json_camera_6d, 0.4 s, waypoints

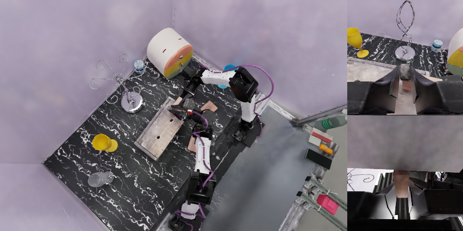R 27 -72 924, -60 79 -16, 80 58 -15, 21. L -9 -35 857, -92 -38 8, 38 -90 22, 22. Camera 1056, 1 -28 -96
{"right": {"position": [0.027, -0.072, 0.924], "rotation": [0.024, 0.217, 0.976, 0.801, 0.580, -0.149], "gripper": 0.021}, "left": {"position": [-0.009, -0.035, 0.857], "rotation": [0.009, -0.231, -0.973, 0.385, -0.897, 0.217], "gripper": 0.022}}

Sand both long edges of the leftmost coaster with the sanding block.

{"right": {"position": [0.028, -0.070, 0.926], "rotation": [0.040, 0.215, 0.976, 0.800, 0.578, -0.161], "gripper": 0.000}, "left": {"position": [-0.009, -0.035, 0.858], "rotation": [0.007, -0.222, -0.975, 0.388, -0.898, 0.208], "gripper": 0.000}}
